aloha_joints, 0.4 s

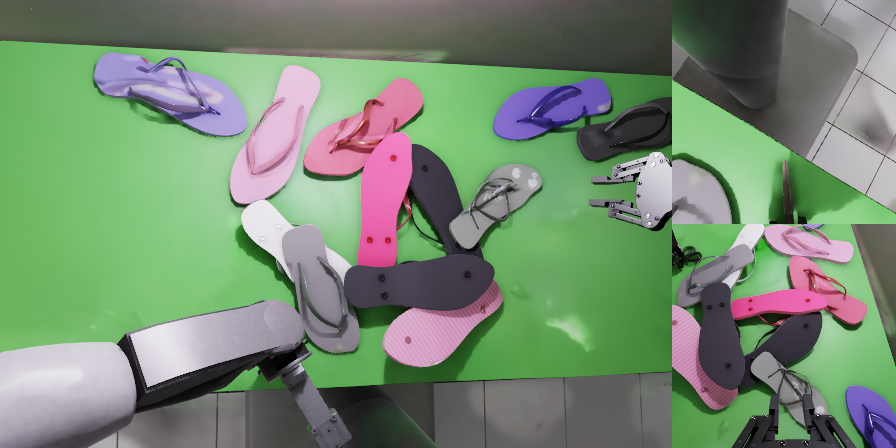R joints 82 79 -91 -105 41 23 60, 381 -222 288, 10 56 -82, 98 -18 0, 21. L joints -69 50 129 -113 15 10 -46, 147 167 20, -22 -9 -97, -53 85 4, 18. Camera 302 203 848, 7 -15 -99, -1 -99 15
[-1.200, 0.873, 2.256, -1.969, 0.260, 0.181, -0.808, 0.26, 1.435, 1.379, -1.596, -1.826, 0.711, 0.400, 1.046, 0.29]

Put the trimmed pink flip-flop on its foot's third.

[-1.162, 0.879, 2.216, -1.959, 0.285, 0.166, -0.827, 0.57, 1.435, 1.379, -1.596, -1.826, 0.711, 0.400, 1.046, 0.31]
